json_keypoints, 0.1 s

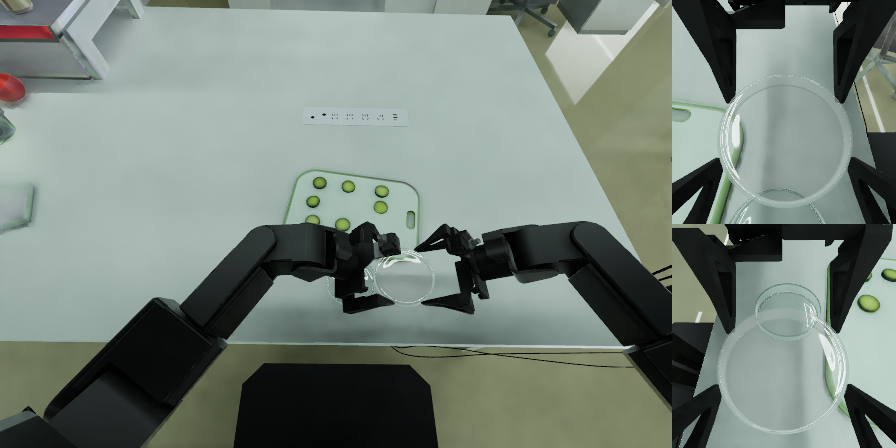R 403 -144 73, 0 79 -61, 100 1 1, 96. L 403 -73 70, 1 -78 -62, -100 -1 -1, 97. Base. Camera 218 22 577, 49 -1 -87, 1 -100 2
{"right": {"points": [403.0, -238.8, 146.0, 345.1, -144.1, 72.3, 460.9, -143.5, 73.2]}, "left": {"points": [401.6, 21.1, 143.8, 344.3, -73.5, 69.1, 461.3, -72.6, 69.9]}, "base": [0.0, 0.0, 0.000]}

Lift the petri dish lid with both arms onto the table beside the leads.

{"right": {"points": [400.8, -268.1, 141.9, 344.6, -173.9, 67.2, 457.7, -172.8, 69.2]}, "left": {"points": [398.4, -8.5, 139.2, 343.9, -103.3, 63.9, 457.5, -102.0, 65.8]}, "base": [0.0, 0.0, -0.001]}
